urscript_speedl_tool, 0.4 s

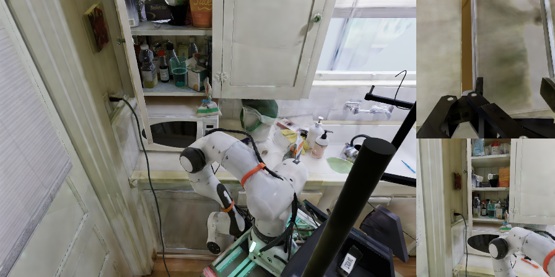R 202 1202 794, 52 42 74, -5 89 -46, 70. Camera 940, 0 62 78, 100 0 0

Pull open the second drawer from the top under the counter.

speedl(in_tool([-0.001, -0.001, -0.001, 0.01, 0.00, 0.00]), a=5)
rq_move(52)
